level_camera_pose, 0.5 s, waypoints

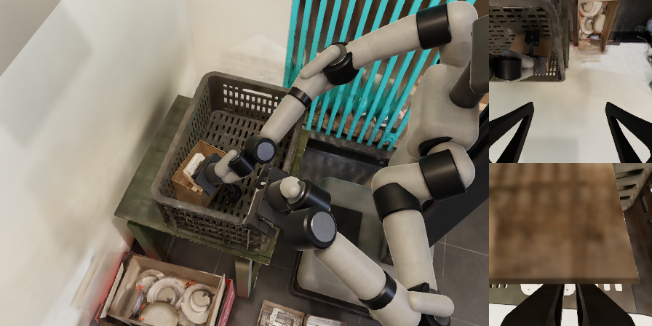R -133 1034 564, -61 72 33, -48 -1 -88, 12. L 20 778 354, -52 84 18, -30 1 -95, 89. Camera 1702, 0 86 51, 100 0 0
R467758391439572533452499412012 L505694339448584518470501405089

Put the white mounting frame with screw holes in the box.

R467758391439572534451500413030
